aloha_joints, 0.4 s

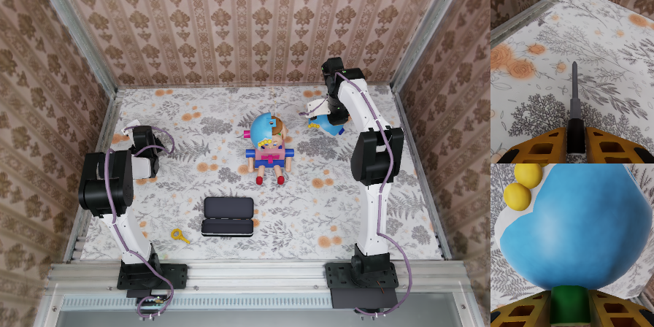R joints 7 131 124 -69 15 -86, 500 -285 122, 25 -24 -94, 97 6 24, 24. L joints 4 109 46 29 -17 -22, 459 388 52, 77 35 -54, 50 -85 17, 11. Camera -154 6 958, 49 2 -87, 0 -100 -3
[0.064, 1.895, 0.799, 0.514, -0.301, -0.387, 0.12, 0.118, 2.284, 2.157, -1.204, 0.263, -1.500, 0.25]

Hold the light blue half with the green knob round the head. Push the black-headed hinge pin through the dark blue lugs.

[-0.050, 1.703, 0.594, 0.658, -0.308, -0.547, 0.00, 0.072, 2.114, 1.988, -1.092, 0.042, -1.569, 0.00]
